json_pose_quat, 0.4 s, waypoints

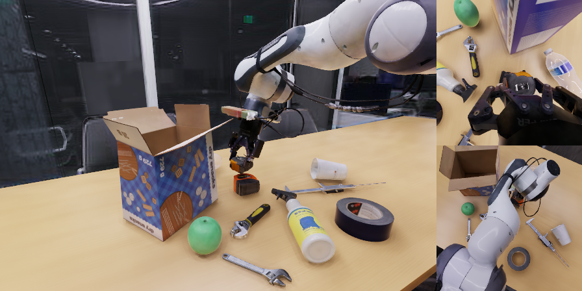R 725 85 98, -6 38 -92, 98 19 1, 74. Camera 65 438 400, 88 -37 -30, -39 -92 -2
{"arm": {"position": [0.725, 0.085, 0.098], "rotation": [0.150, -0.622, -0.757, -0.131], "gripper": 0.074}}

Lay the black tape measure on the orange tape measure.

{"arm": {"position": [0.701, 0.080, 0.093], "rotation": [0.151, -0.631, -0.749, -0.135], "gripper": 0.033}}
